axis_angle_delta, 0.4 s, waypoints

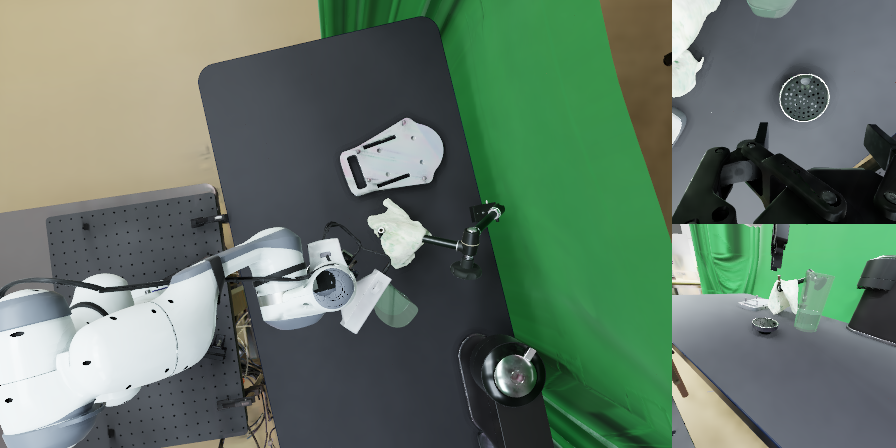R 445 35 197, -3 -1 -100, -69 -73 3, 84. Camera 474 112 1379, 1 4 -100, 99 -16 0

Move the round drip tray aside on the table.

position: -6.1 3.0 -11.9; rotation: 0.32 -0.45 0.83 3.5
